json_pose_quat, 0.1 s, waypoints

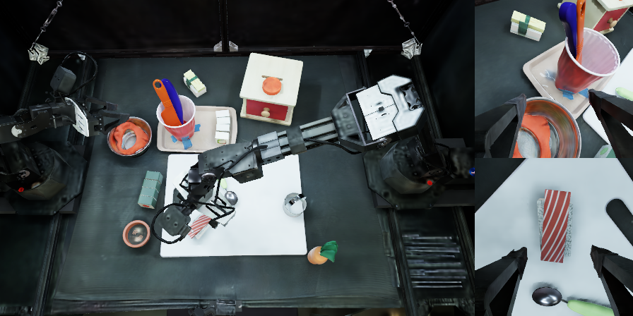R -112 52 63, -18 15 -97, 65 76 -1, 60. L 131 259 141, 47 -76 -45, -67 -64 38, 60. Camera -309 -28 843, 40 -1 -91, -2 -100 0
{"right": {"position": [-0.112, 0.052, 0.063], "rotation": [0.112, -0.346, -0.931, -0.038], "gripper": 0.060}, "left": {"position": [0.131, 0.259, 0.141], "rotation": [0.348, 0.815, -0.244, 0.393], "gripper": 0.060}}

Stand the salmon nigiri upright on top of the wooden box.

{"right": {"position": [-0.118, 0.056, 0.053], "rotation": [0.113, -0.346, -0.931, -0.038]}, "left": {"rotation": [0.348, 0.815, -0.245, 0.394]}}
